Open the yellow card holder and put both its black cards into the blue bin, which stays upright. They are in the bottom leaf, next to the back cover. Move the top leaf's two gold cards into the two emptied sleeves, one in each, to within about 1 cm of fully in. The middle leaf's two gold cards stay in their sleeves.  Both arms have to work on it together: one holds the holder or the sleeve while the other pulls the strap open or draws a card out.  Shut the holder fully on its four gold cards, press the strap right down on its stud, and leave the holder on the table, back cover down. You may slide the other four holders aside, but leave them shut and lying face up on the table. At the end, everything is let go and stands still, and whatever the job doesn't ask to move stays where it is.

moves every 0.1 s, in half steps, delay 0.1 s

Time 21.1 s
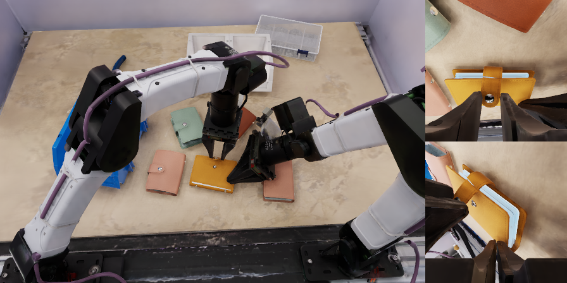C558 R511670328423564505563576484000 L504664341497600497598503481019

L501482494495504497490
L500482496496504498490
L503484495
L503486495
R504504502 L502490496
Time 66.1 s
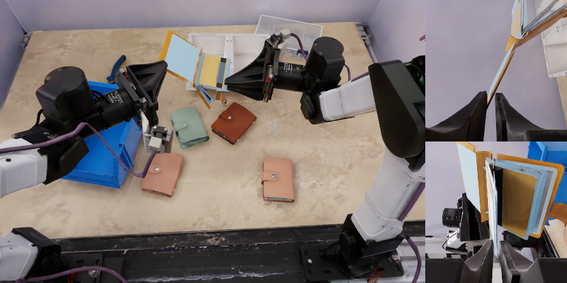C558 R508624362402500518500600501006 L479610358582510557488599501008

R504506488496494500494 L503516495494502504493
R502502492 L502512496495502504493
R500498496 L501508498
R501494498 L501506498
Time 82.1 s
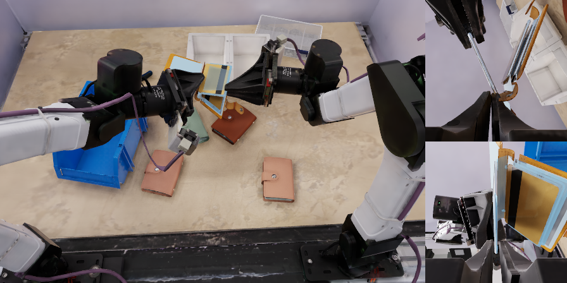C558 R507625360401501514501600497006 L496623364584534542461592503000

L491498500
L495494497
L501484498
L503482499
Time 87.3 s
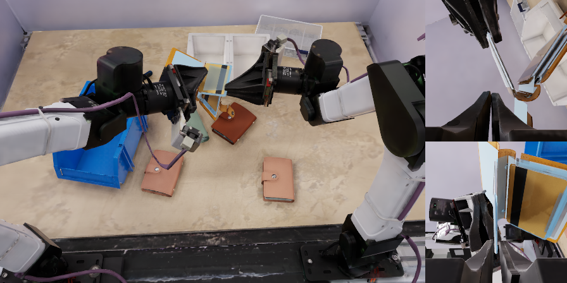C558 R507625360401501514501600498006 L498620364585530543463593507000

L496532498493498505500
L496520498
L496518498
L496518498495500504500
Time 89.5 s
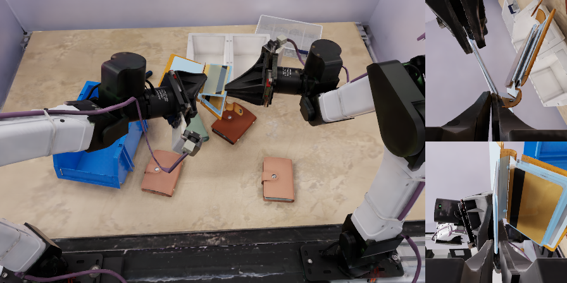C558 R507625360401501515501600497006 L497623364584533543462592504000

L489506499
L487508500
L485506499
L485504499
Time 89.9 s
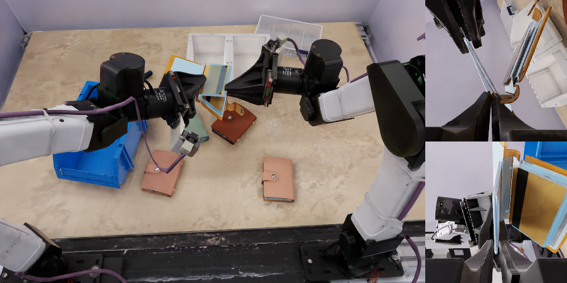C558 R507625360401501514501600498006 L497624364585533542462592504000

L484502501
L486502502
L488498501
L489498499
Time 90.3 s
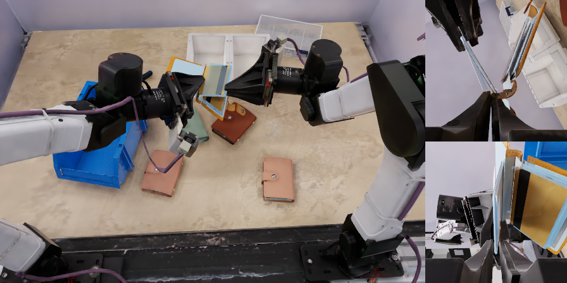C558 R507625360401501514501600498006 L496624364585533541462593503000

L489498499
L491498500
L491498500
L496490503
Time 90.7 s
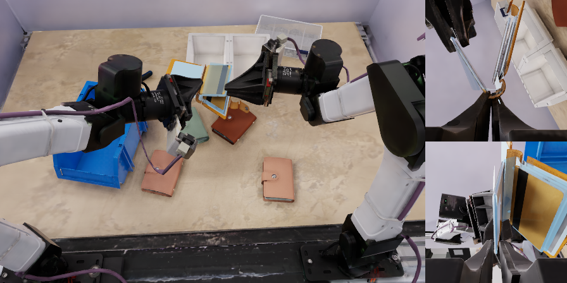C558 R507625360401501514501600499006 L495627363584536541460592500000

L501474507511500497500
L502474505511500497500
L502474505509500496500
L502474505509500496500
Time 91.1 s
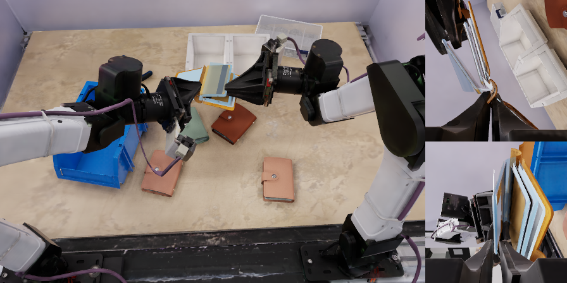C558 R507625360401501514501600499006 L495628363584537540459591500000

L502476505509500496500
L502478505507500495500
L504480505506500496500
L504482505506500496500
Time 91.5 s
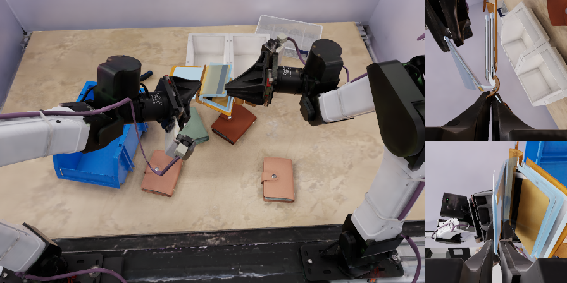C558 R507625360401501514501600499006 L494627363584537541459591501000

L504484505505500496500
L503486504
L503486504
L503488504
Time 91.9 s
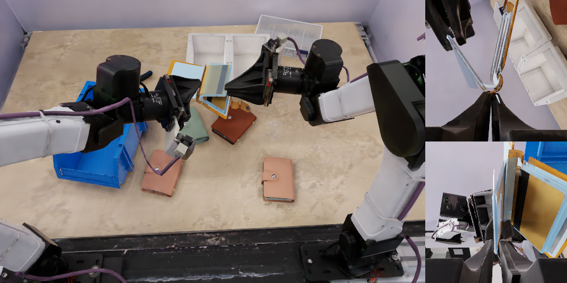C558 R507625360401501514501600499006 L494626363584536541460592502000

L504490502
L504490502
L502492501
L502494501
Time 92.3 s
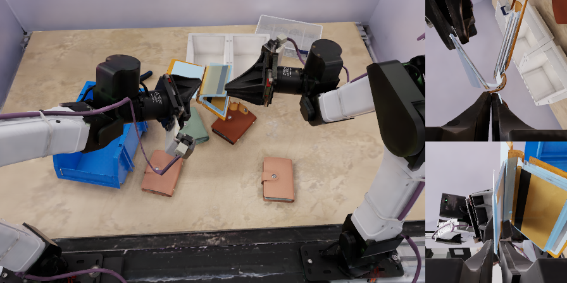C558 R507625360401501514501600498006 L494626363584535542460592503000

L502496501
hold
hold
hold
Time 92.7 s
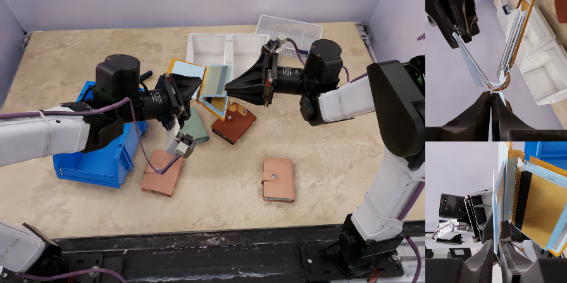C558 R507625360401501514501600498006 L495625364584534542461592503000

hold
L497498501498500486514
L496500500495500470507
L491504500492500458508
L492512498489500452500
L496508498490502450500
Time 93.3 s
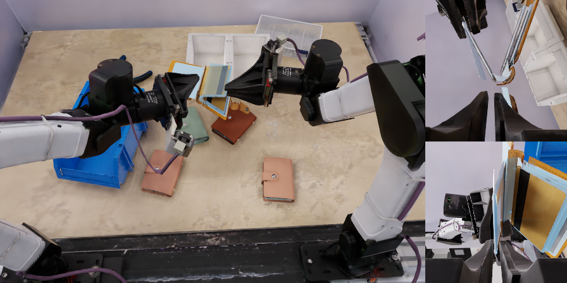C558 R507625360401501514501600497006 L493625364587524543473596501007

L499498497491502448500
L505490494495504461500
L511490492498504474500
L511492492500504487500
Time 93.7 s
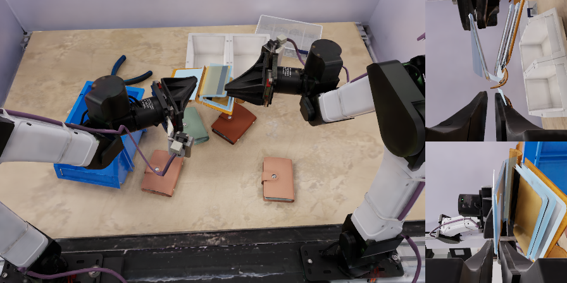C558 R507625360401501514501600497006 L492626365590507543494600497008

L509502491498502495500
L505516494
L505524494495502502500
L505524494495502502500
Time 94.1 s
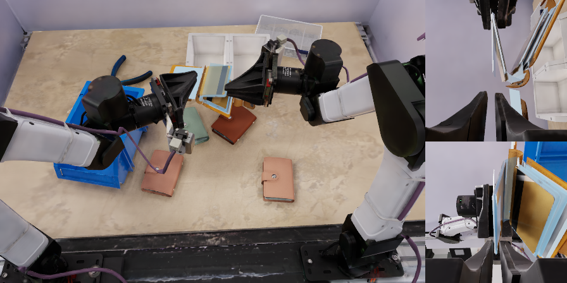C558 R507625360401501514501600497006 L492623365590501543499600499008

L505524494495502502500
L505526494494502504500
L504520493495502502500
L503510495
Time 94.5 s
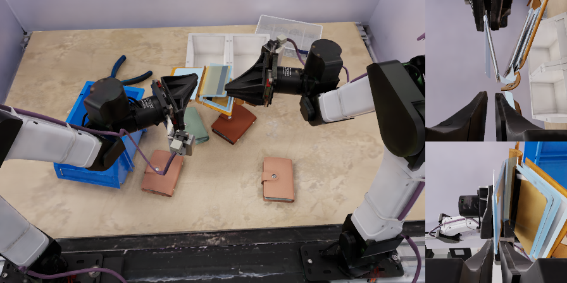C558 R507625360401501514501600497006 L493625364590502543499600497008

L501506498
hold
hold
hold
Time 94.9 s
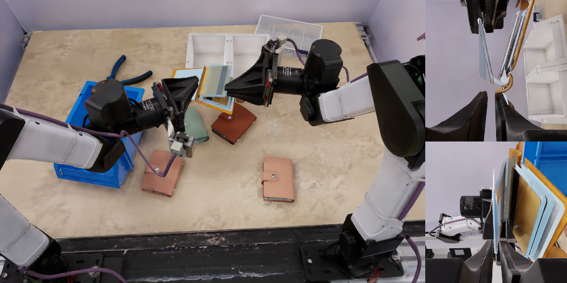C558 R507625360401501514501600497006 L493626364591503542499600496008

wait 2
L498494499
L497488501
L498486499
L500484500
L503486499
L505486498
L505488498
L504492500
L503496504
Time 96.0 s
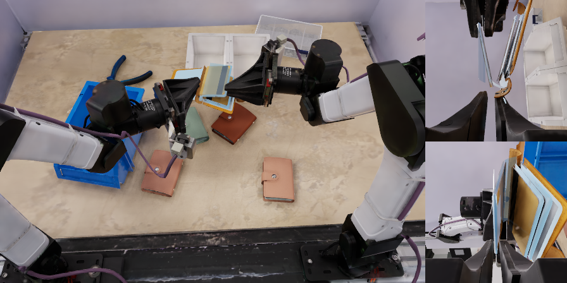C558 R507625360401501514501600497006 L494626363591503541498600496008

L500500504
L500498504
L499498506
L500498504
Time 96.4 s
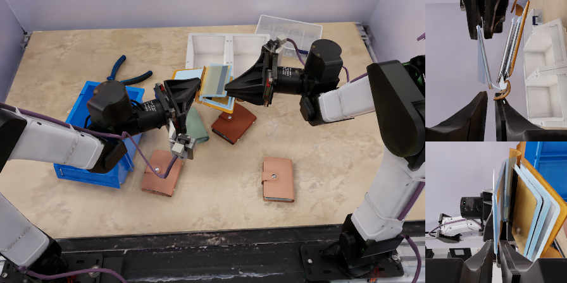C558 R507625360401501514501600497006 L494626363591503541499600496008

L500498504
L500498504
L499498506
L497498505
L498498504
L498498504
L498498504
L500498504
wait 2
L504498502
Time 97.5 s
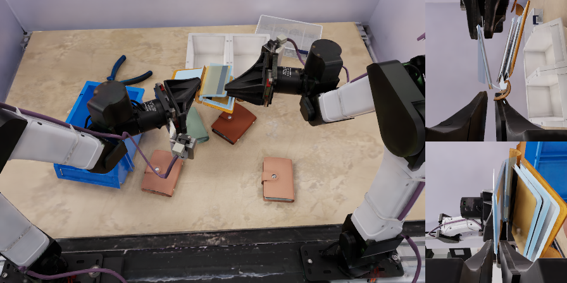C558 R507625360401501514501600498006 L494626363591503542499600496008

L509496500
L513496500
L516496499
L514498498
